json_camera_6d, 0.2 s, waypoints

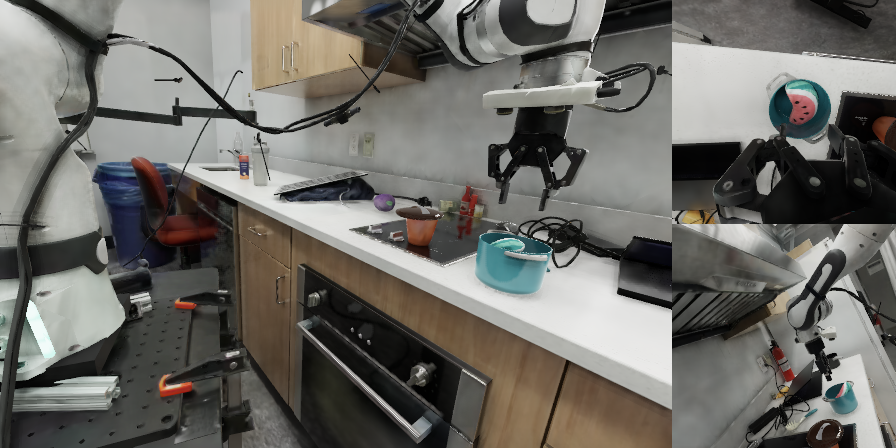R 324 -37 522, -6 96 27, -68 -23 69, 59. Camera 233, 5 -96 -26
{"arm": {"position": [0.324, -0.037, 0.522], "rotation": [-0.729, 0.141, -0.670, -0.682, -0.235, 0.693], "gripper": 0.059}}

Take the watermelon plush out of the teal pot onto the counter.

{"arm": {"position": [0.314, -0.010, 0.528], "rotation": [-0.662, 0.162, -0.732, -0.747, -0.220, 0.627], "gripper": 0.059}}
